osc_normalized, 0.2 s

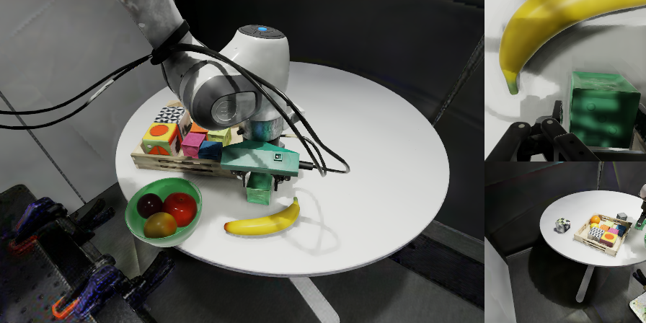R 544 -191 33, 0 0 -100, -45 89 0, 71. Camera 214 -417 498, 55 47 -69, 62 -79 -4

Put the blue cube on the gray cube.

[-0.012, 0.010, 0.213, -0.001, 0.000, 0.002, -0.61]
